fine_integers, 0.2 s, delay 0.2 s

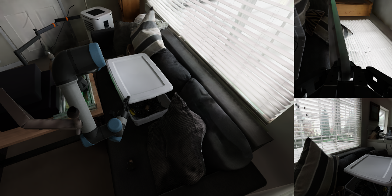R 326 -308 393, 58 80 17, -7 -15 99, 10. Camera 202 -972 1180, 24 60 -76, 92 -38 -1
32621,-30787,39289,5772,16901,20194,1036

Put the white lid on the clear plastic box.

35800,-32017,28301,5942,18241,19660,3
